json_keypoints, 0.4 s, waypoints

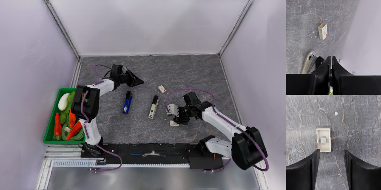R 182 -163 56, 10 56 -82, 99 -4 9, 44. L 418 54 118, 44 -75 -50, 25 -43 87, 0. Camera -162 16 963, 49 3 -87, 0 -100 -3
{"right": {"points": [169.9, -230.5, 154.7, 149.7, -161.9, 53.1, 213.9, -164.8, 58.8]}, "left": {"points": [365.7, 143.8, 177.8, 420.6, 49.6, 126.7, 415.6, 58.2, 109.4]}}

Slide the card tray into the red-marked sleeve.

{"right": {"points": [164.6, -230.8, 153.7, 142.1, -161.1, 53.3, 206.7, -163.3, 58.2]}, "left": {"points": [365.5, 143.9, 177.4, 420.3, 49.6, 126.4, 415.3, 58.2, 109.1]}}
